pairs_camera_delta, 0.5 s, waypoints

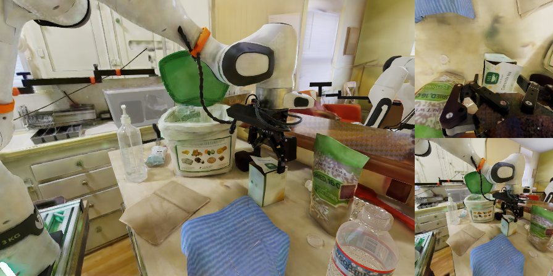R 170 79 541, 4 94 34, -46 -28 84, 89. Camera 371, -4 -94 -34

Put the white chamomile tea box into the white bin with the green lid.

position x=+1 y=+8 z=+2 rotation rx=+0.1 ry=-0.1 rz=+0.0 grip=-1
